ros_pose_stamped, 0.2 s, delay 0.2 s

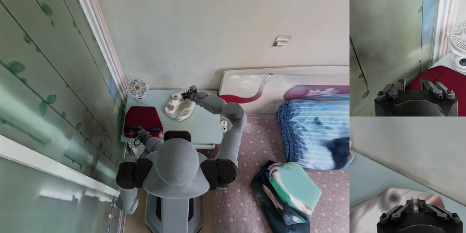R 751 -43 258, 60 44 -67, 58 -81 -2, 10. L 385 321 364, 63 63 -45, 71 -70 0, 31. Camera -171 6 1540, 48 1 -88, 2 -100 0
right_pose: {position: {x: 0.7513, y: -0.0426, z: 0.2585}, orientation: {x: -0.871, y: -0.274, z: -0.386, w: 0.131}}
right_gripper: {position: 0.0096}
left_pose: {position: {x: 0.3845, y: 0.3206, z: 0.3641}, orientation: {x: -0.787, y: -0.328, z: -0.483, w: 0.202}}
left_gripper: {position: 0.0314}

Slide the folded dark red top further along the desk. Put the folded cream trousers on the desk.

right_pose: {position: {x: 0.7571, y: -0.0488, z: 0.2570}, orientation: {x: -0.871, y: -0.275, z: -0.386, w: 0.126}}
right_gripper: {position: 0.0000}
left_pose: {position: {x: 0.3845, y: 0.3208, z: 0.3641}, orientation: {x: -0.786, y: -0.328, z: -0.483, w: 0.202}}
left_gripper: {position: 0.0323}
